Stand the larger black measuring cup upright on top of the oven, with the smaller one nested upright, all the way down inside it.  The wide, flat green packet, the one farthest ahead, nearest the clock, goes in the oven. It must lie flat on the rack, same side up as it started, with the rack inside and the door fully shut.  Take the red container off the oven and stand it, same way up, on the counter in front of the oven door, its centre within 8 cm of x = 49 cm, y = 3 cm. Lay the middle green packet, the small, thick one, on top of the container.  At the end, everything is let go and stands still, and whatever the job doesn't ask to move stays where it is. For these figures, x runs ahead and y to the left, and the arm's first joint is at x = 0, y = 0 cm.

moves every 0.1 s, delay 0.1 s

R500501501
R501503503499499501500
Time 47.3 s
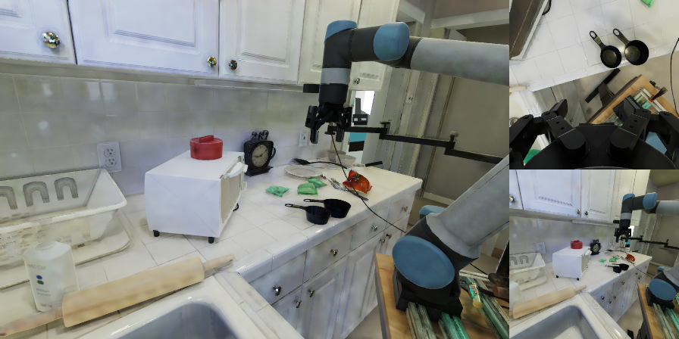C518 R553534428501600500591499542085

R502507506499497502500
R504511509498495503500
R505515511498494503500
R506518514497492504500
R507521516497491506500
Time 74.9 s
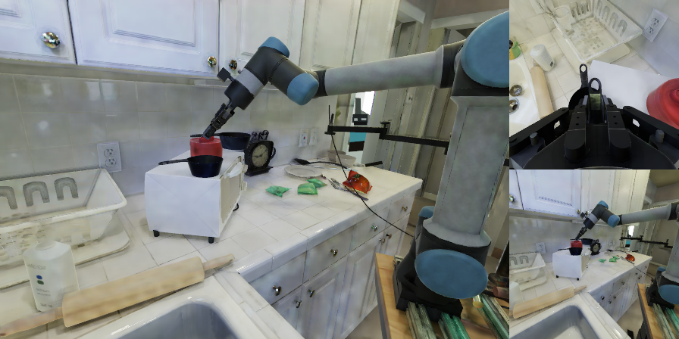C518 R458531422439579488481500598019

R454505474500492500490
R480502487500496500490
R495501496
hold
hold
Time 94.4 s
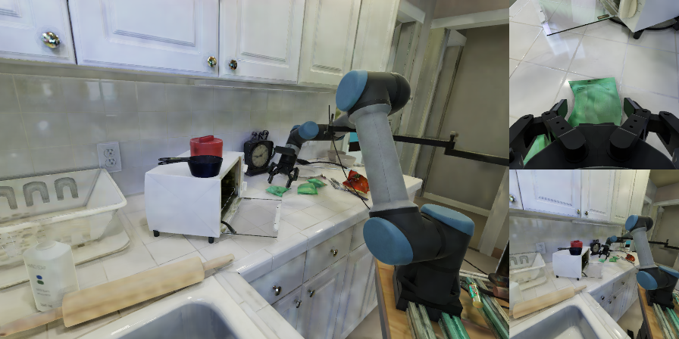C518 R530603516466580450417500556085

R500505499
R500505499
R500504498
R500504499
R500504499
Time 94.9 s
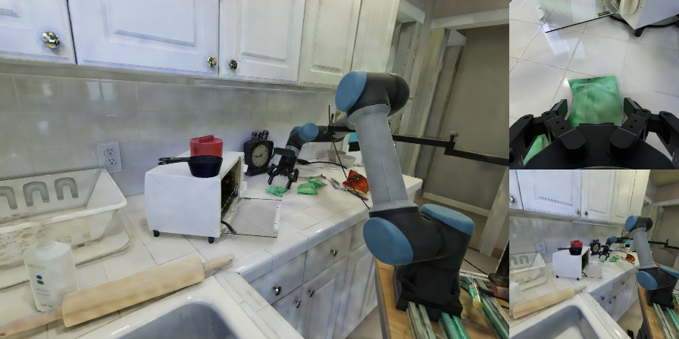C518 R530605516466580450417500556085

R500504499
R500504499
R500504499
R500504499
R500504499
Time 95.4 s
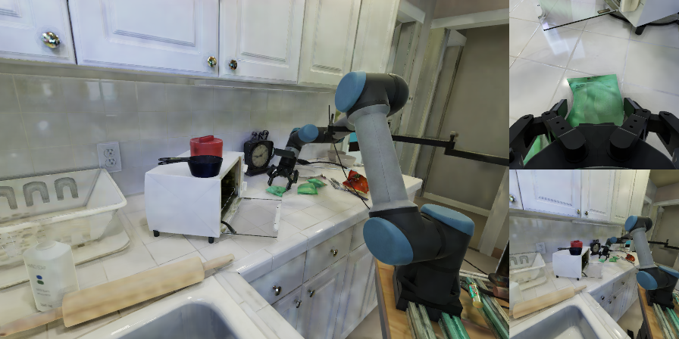C518 R530606516466580450417500556085

R500504499
R500504499
R500504499
R500504499
R500503499
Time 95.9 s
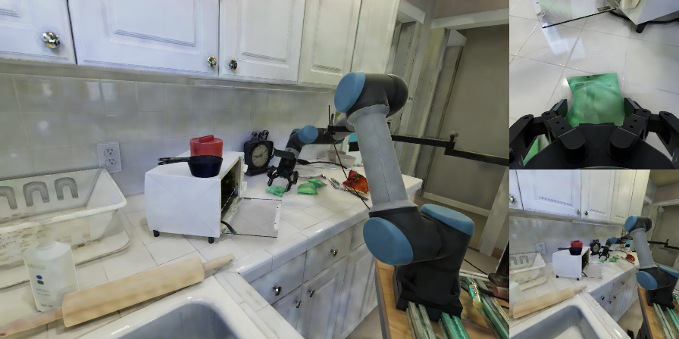C518 R530607516466580450417500556085

R500502498
hold
hold
hold
hold
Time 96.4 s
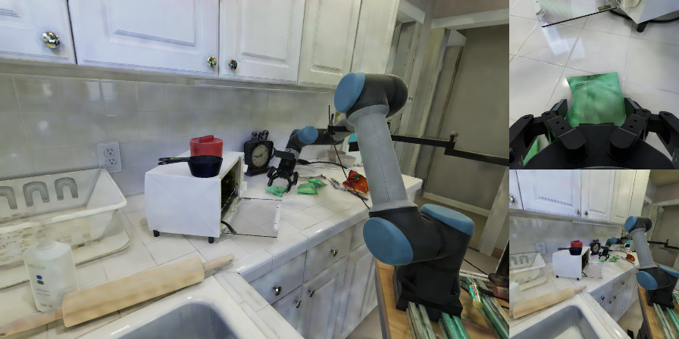C518 R530608516466580450417500556085

R500500500500501500472
R500500500500501500472
R500499500500501500472
R500499500500500500486
R501499500500500500486
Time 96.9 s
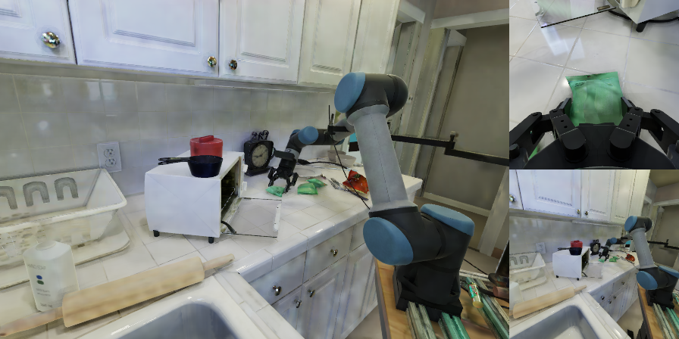C518 R530608515466580450418500557071

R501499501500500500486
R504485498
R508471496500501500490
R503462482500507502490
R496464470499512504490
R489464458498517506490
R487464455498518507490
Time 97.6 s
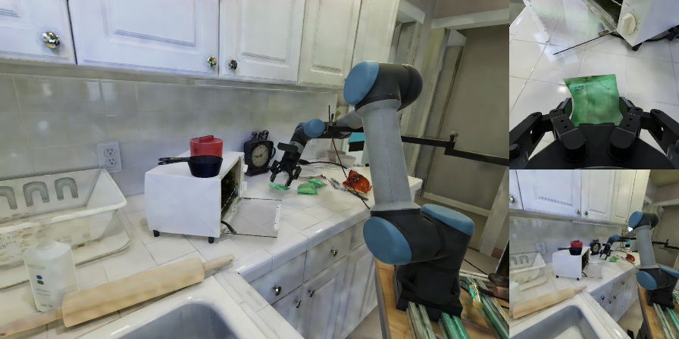C518 R529594505457577454426498567059

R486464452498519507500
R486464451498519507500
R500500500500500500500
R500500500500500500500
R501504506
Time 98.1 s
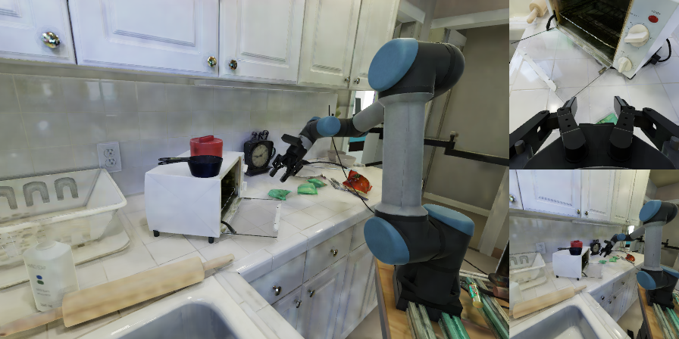C518 R526588495447574459436496576057

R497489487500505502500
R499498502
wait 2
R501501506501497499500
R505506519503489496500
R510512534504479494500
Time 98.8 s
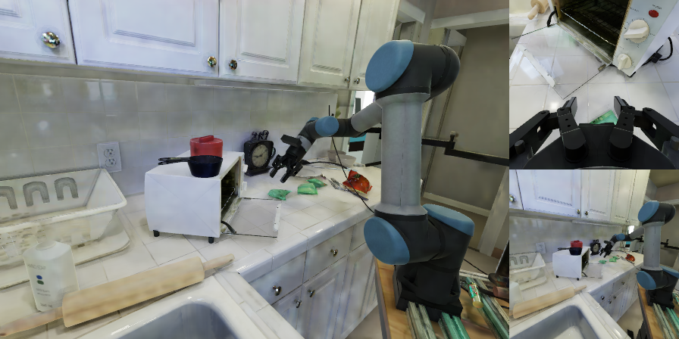C518 R526586494447574459436495576057

R514516543504470493500
R516517543503467494500
R515515536502470495500
R511511523500479497500
R505505510500490499500
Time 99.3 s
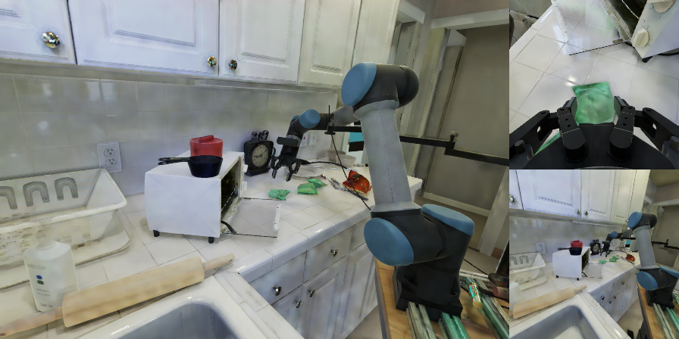C518 R533592511475580445409500541057

R501502503500497500500
hold
hold
hold
hold
R499500500500500500528
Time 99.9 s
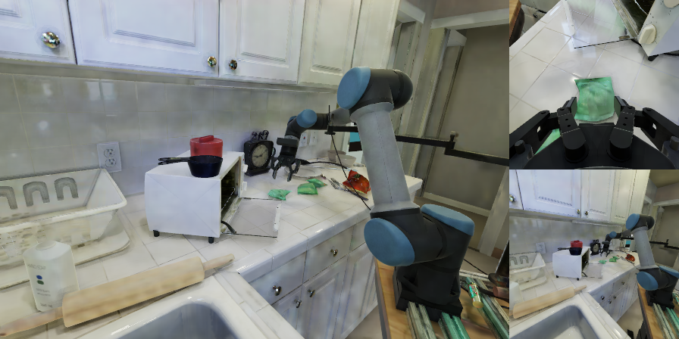C518 R533592512476580445408500539057

R500500500500500500528
R500500500500500500528
R500500500500500500516
hold
hold
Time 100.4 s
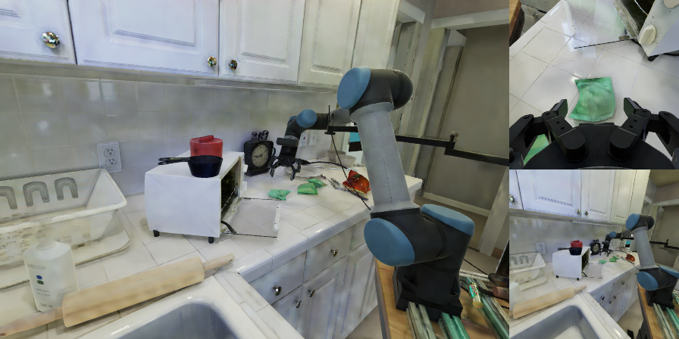C518 R533592512477580445408500539085

hold
R499505497
R497510493
R496513491500501500500
R496512491
R497511491500502500500
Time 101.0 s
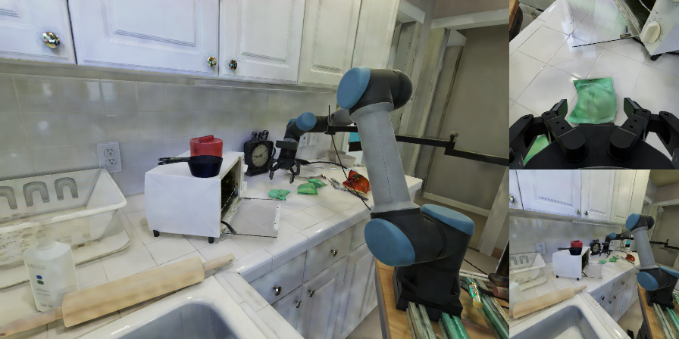C518 R532596509476580445408500539085

R498508492
R498508493
R498507495
R498507495
R498507495
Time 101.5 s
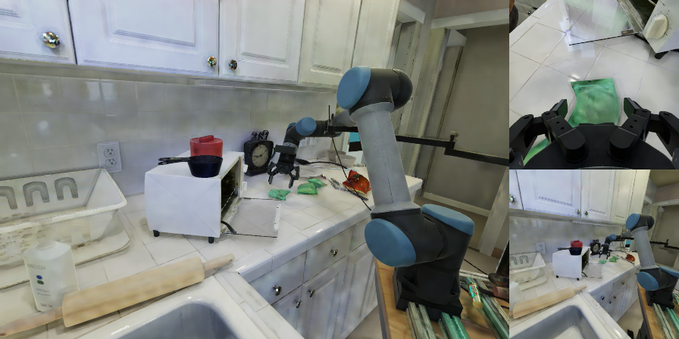C518 R531600507475580445409500540085

R499508495
R499506496
R500505497
R500506498
R500507498
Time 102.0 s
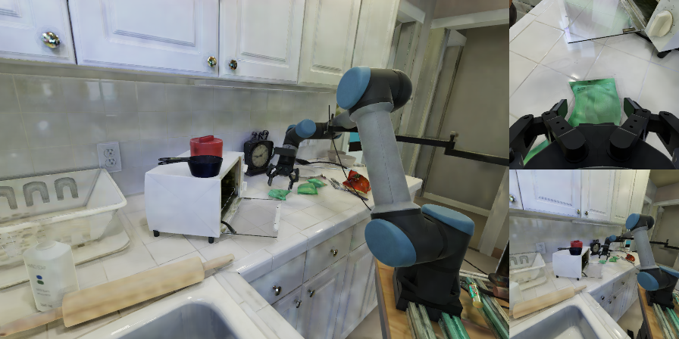C518 R531602506475580445409500540085

R500507498
R500506498
R500506498
R500506498
R500505498
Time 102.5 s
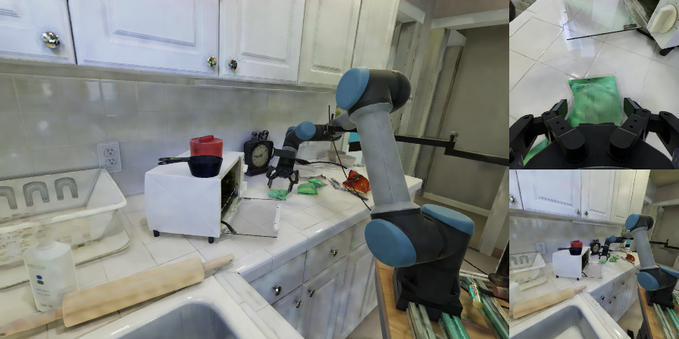C518 R531604506475580445409499540085

R500504498
R500504498
R500505498
R500504499
R500504499
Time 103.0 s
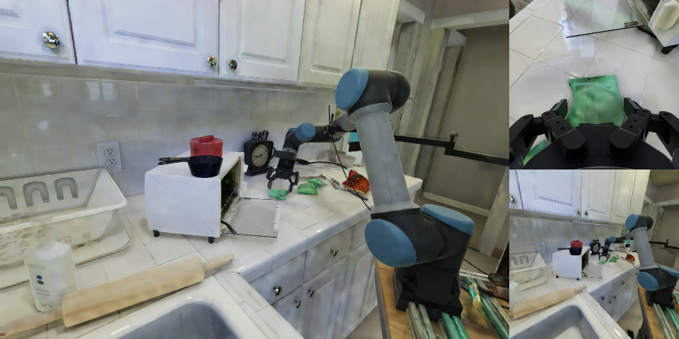C518 R531606506475580445409500540085

R500504499
R500504499
R500503499
R500503498
R500504498
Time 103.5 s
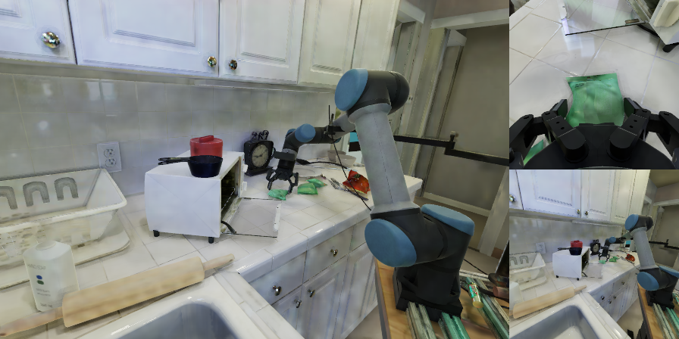C518 R531607506475580445409500540085

R500504498
R500503499
hold
hold
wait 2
R500500500499501500472
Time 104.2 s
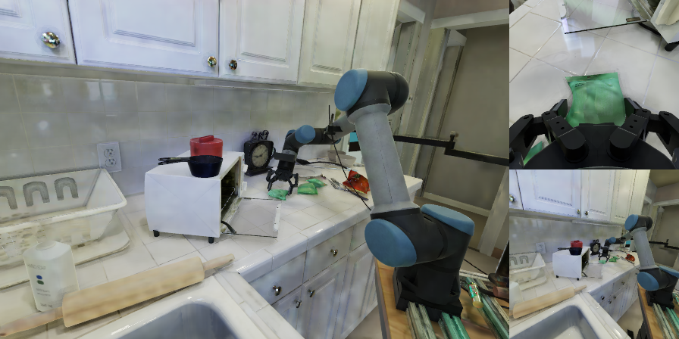C518 R531608506475580445409500540085

R500500500499501500472
R500500500500501500472
R500499501500500500486
R501499501500500500486
R501499500500500500486
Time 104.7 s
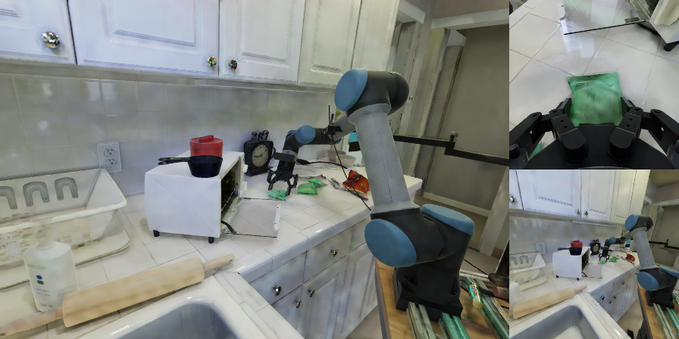C518 R531608506475579445409500541071

R501500500
hold
hold
hold
R504486498
R508472496500501500490
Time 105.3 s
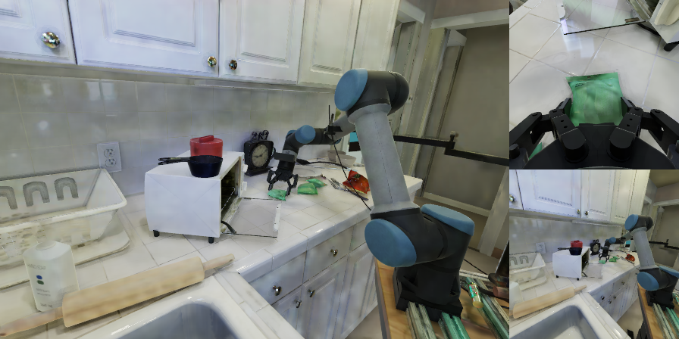C518 R531607505475580445409500541071

R503464485499508502490
R496466475498514504490
R488468464497519506490
R487468462497520506490
R486468461497521506490
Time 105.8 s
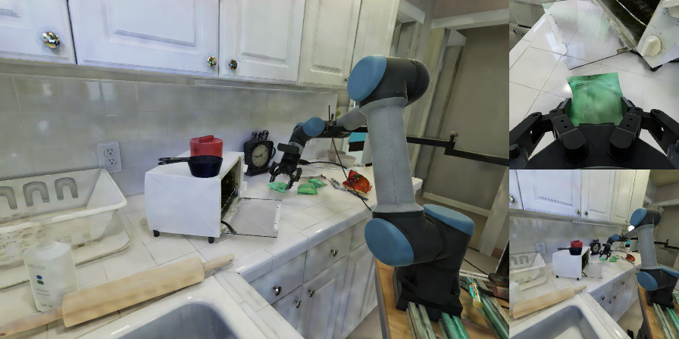C518 R528593493459576449419497559071

R486468461497521506490
R486468461498521506490
R486468461498521506490
R486468461497521506490
R485469460497521506490
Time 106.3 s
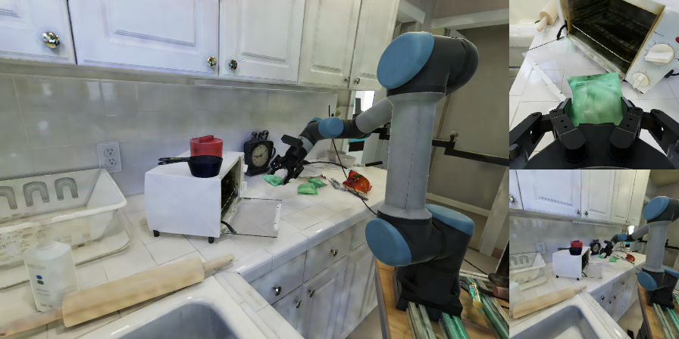C518 R521580475437568463444494583071

R485469460497521506490
R485469460497521506490
R491479474498513504490
R496490489500506502490
R500498500
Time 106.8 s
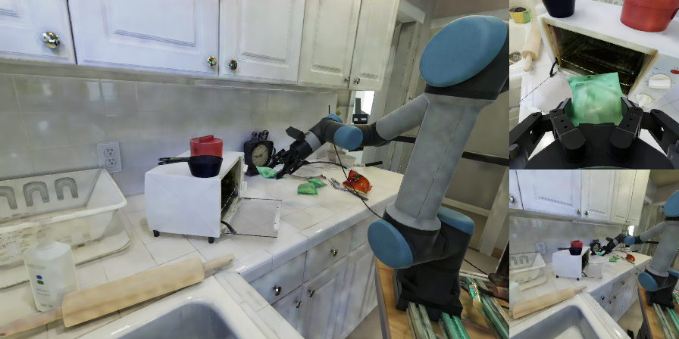C518 R516570461425562478467494594071

hold
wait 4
R499500500
R497503501
R494506501500502498490
R490511501500503497490
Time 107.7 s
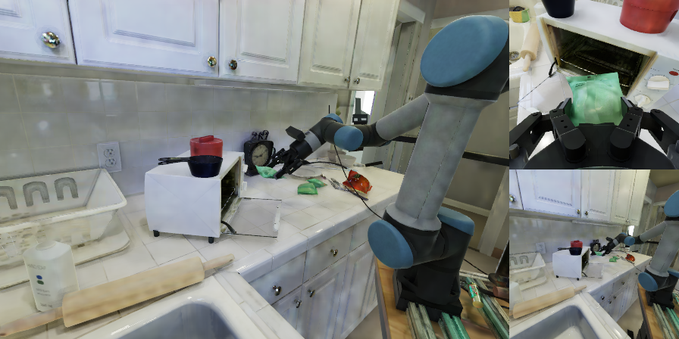C518 R515570462425563479468493594071

R487514500500505497490
R484516500500506497490
R482517499500507497490
R480518498500508498490
R478518496500509499490
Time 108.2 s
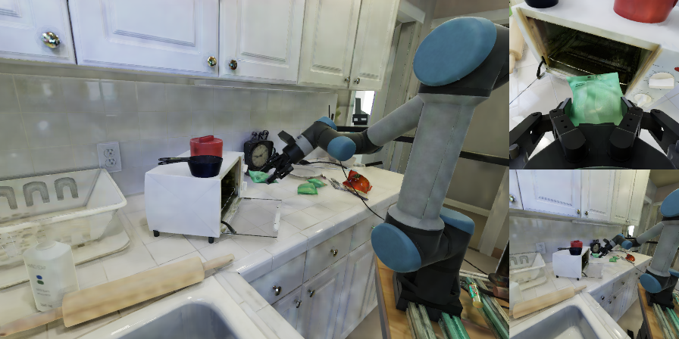C518 R508576462426566487477493597071

R477517494500511500490
R476515491500511501490
R477514489499512502490
R478511487498511504490
R479509486498511505490
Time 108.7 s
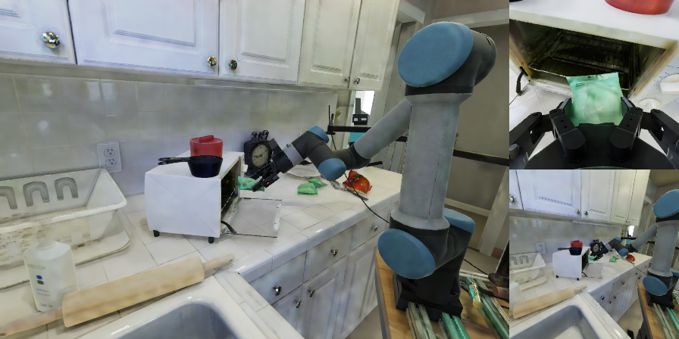C518 R497581458423564500495493600071

R480506484498511506490
R482504483497510506490
R485503482497509507490
R488502483497508507490
R491501484497507507490
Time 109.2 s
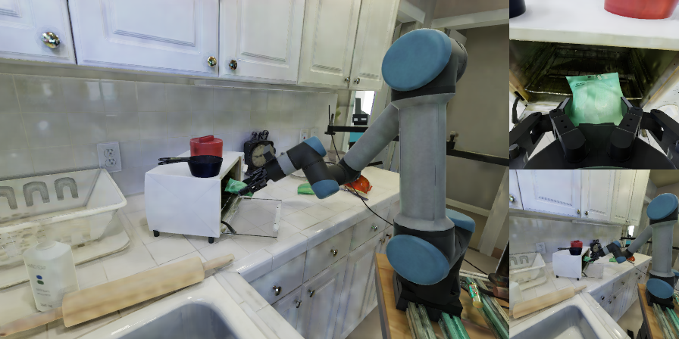C518 R489582451417555511510496599071

R493500487497505506490
R495501489497504505490
R497502493498503503490
R499503497
R500503499
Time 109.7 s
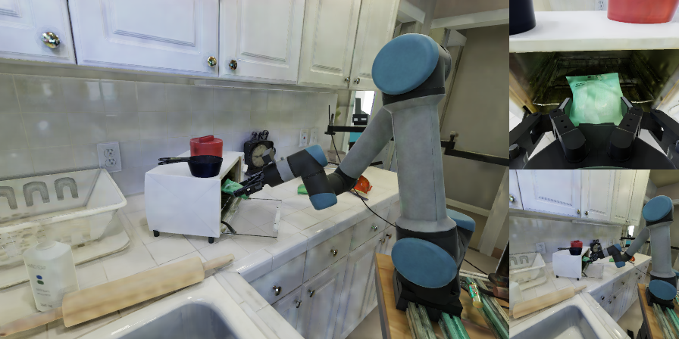C518 R487581447414549515517500599071

R500503499
R500502500
hold
hold
R494501501
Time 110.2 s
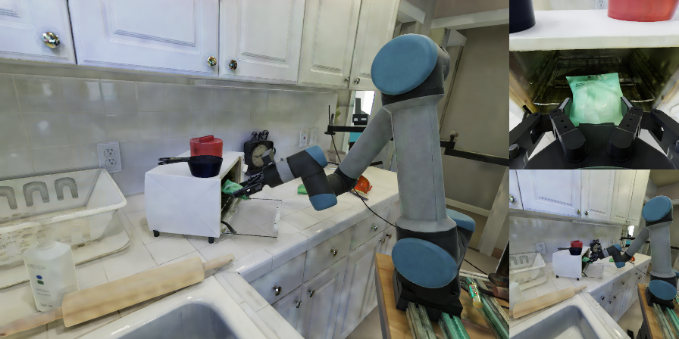C518 R487582447414550514517500599071

R489502502
R484503503
R484502503
R483501503
R483501503
